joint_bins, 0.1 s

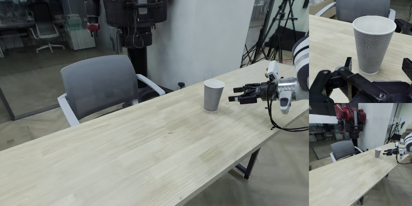R joints -43 56 6 -100 108 125 23, 650 -282 102, 88 34 -34, 36 -93 0, 84. Camera 293 386 471, 70 -51 -51, -60 -80 -2

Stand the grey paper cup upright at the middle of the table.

128 128 128 128 128 128 128 254
